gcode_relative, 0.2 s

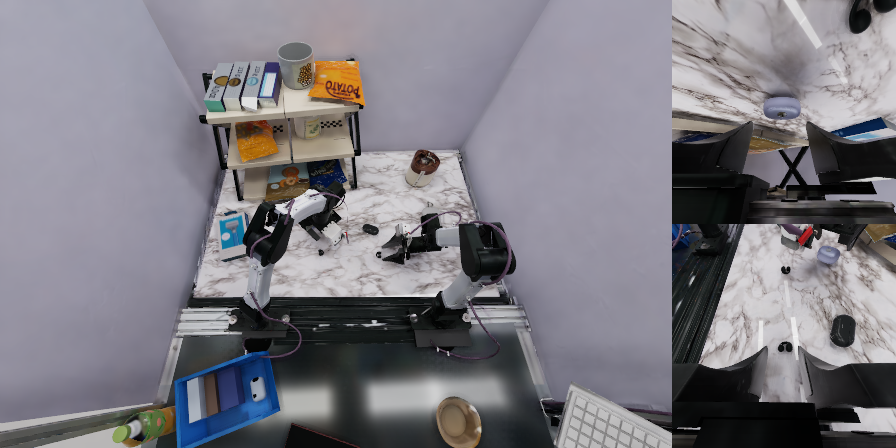R 238 -141 42, 3 96 -28, 100 -3 0, 47. L 370 138 50, 13 16 -98, -73 68 1, 81. Camera -166 47 964, 49 0 -87, -1 -100 0

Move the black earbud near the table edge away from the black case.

T1 G91 G1 X-0.1 Y3.0 Z-3.5 A0.0 B0.0 C0.0 S46.6
T2 G91 G1 X0.0 Y0.0 Z0.0 A0.0 B0.0 C0.0 S82.2
